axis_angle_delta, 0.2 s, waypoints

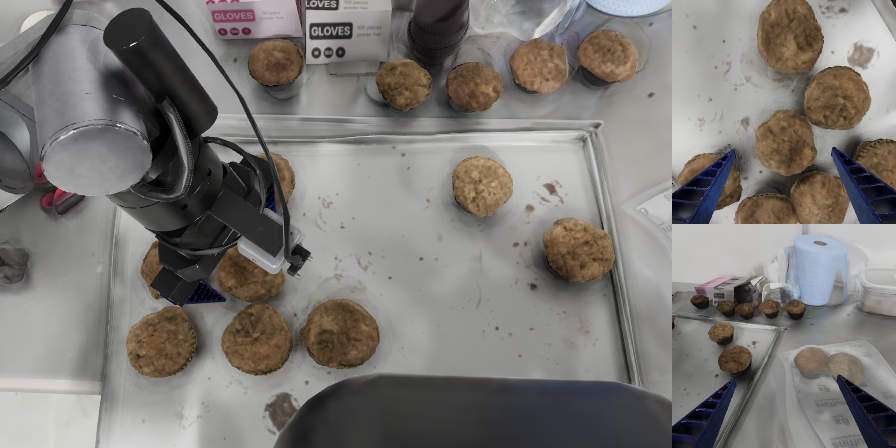R 237 -421 165, 89 35 -29, 36 -93 -4, 103. L 298 128 85, -17 -30 -94, -86 51 0, 98. Camera 136 27 698, 32 1 -95, 3 -100 0

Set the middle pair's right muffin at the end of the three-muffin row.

left position: -0.2 -0.2 -0.9; rotation: 0.58 0.56 -0.59 0.1; gripper: 9.3
